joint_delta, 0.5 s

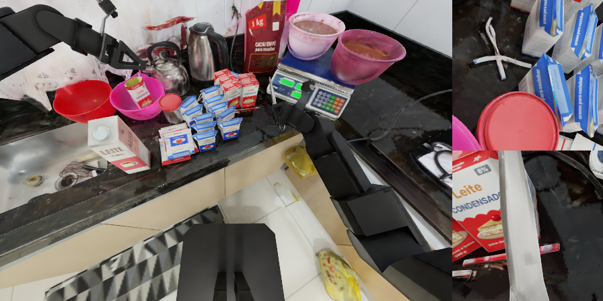R joints -14 21 19 -98 -45 -14 37, 627 -165 102, 83 36 -42, 20 -90 -38, 26. L joints 75 -52 -78 64 98 -37 -53, 673 286 238, 31 -65 -70, -72 -64 27, 65. Torso joints 13. Base. Camera 218 25 503, 50 0 -87, -1 -100 0

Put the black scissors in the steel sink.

R511458457487349650448474 L420450558659543500700501 B500500500
